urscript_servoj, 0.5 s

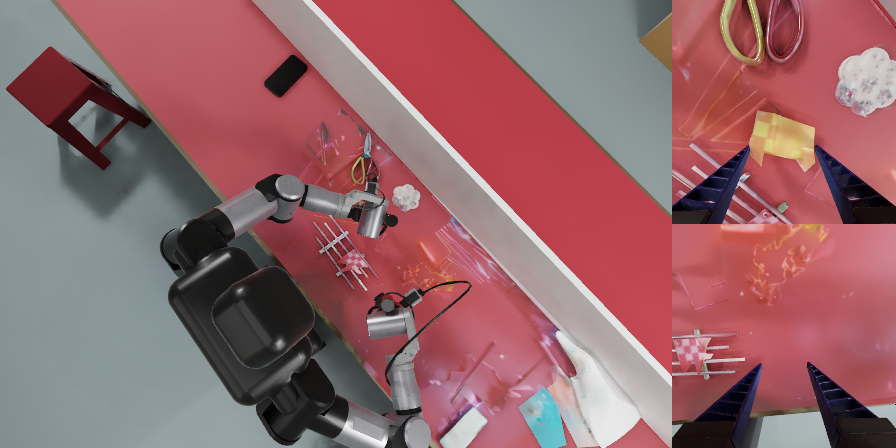R joints -39 -64 51 -123 -51 80 -25, 307 -230 101, 21 0 -98, -2 -100 -1, 65. L joints -68 16 -63 -53 51 78 -9, 447 70 41, 15 16 -98, 72 -70 0, 93. Camera 211 -63 1498, 9 12 -99, 80 -60 0
servoj([-0.6729, -1.1143, 0.8828, -2.1429, -0.8980, 1.3986, -0.4290]) # right
rq_move(94) # right
servoj([-1.1915, 0.2828, -1.0973, -0.9181, 0.8884, 1.3598, -0.1488]) # left
rq_move(25) # left

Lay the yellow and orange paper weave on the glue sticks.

servoj([-1.2182, 0.3079, -1.1423, -0.9509, 0.9381, 1.3528, -0.1744]) # left
rq_move(42) # left
